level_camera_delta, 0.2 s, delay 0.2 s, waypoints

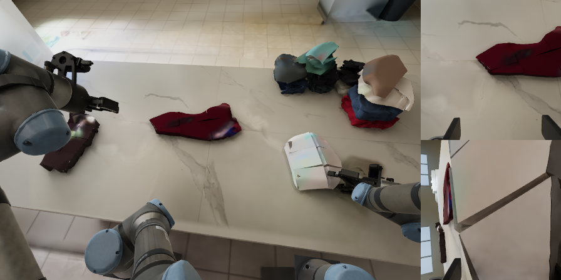R 477 819 319, -78 44 45, 38 90 -22, 87. L -353 450 416, 7 88 48, 99 -1 -13, 87. Camera 875, -3 84 54, 100 4 0

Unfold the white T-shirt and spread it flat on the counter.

R512476503500499500500 L500500500500500500499
